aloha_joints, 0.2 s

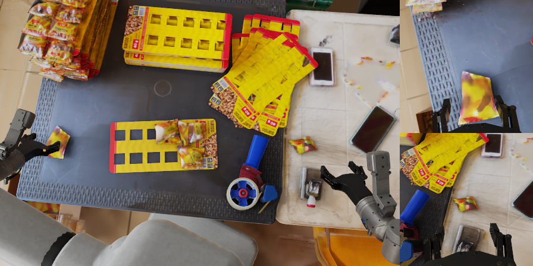R joints 32 81 -60 -110 73 20 7, 436 -245 178, 57 48 -67, 57 -82 -9, 72. L joints 14 110 77 -108 -105 -36 -3, 175 540 65, 57 8 -82, 13 -99 0, 71. Camera 127 7 1142, 24 11 -96, 43 -90 0
[0.237, 1.922, 1.336, -1.882, -1.832, -0.621, -0.053, 0.98, 0.559, 1.407, -1.047, -1.921, 1.272, 0.353, 0.122, 0.99]

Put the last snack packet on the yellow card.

[0.237, 1.922, 1.336, -1.882, -1.833, -0.621, -0.053, 1.00, 0.545, 1.429, -1.055, -1.917, 1.240, 0.309, 0.109, 1.00]
